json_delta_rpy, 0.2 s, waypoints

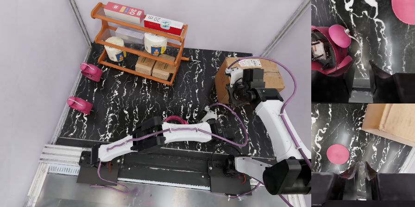R 293 -293 178, 55 4 -83, 34 -92 19, 9. L 153 -132 47, 52 11 -85, -22 -94 -25, 28. Camera -114 46 882, 45 2 -89, 7 -100 1

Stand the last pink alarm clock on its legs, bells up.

{"right": {"position": {"x": 0.9, "y": 0.2, "z": 0.3}, "rotation": {"roll": -0.5, "pitch": -0.2, "yaw": -0.5}, "grip": 0.00}, "left": {"position": {"x": 13.8, "y": 3.0, "z": -14.0}, "rotation": {"roll": -0.8, "pitch": 0.1, "yaw": 1.0}}}
